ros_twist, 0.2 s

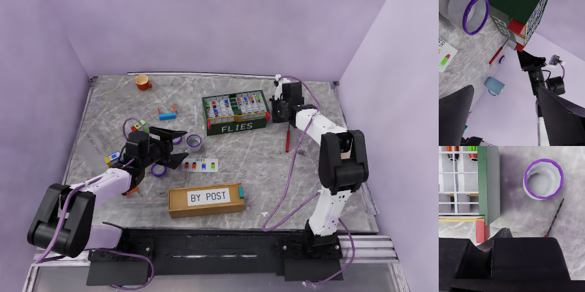R 483 -231 97, 68 12 -72, 17 -98 0, 0. L 326 116 146, 71 -55 -44, 52 -1 85, 82. Camera -164 16 965, 51 -3 -86, -1 -100 2

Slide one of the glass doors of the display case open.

right_twist: {linear: {x: 0.002, y: 0.000, z: 0.000}, angular: {x: 0.00, y: 0.00, z: 0.00}}
right_gripper: {position: 0.000}
left_twist: {linear: {x: 0.000, y: 0.000, z: 0.000}, angular: {x: 0.00, y: 0.00, z: 0.00}}
left_gripper: {position: 0.082}
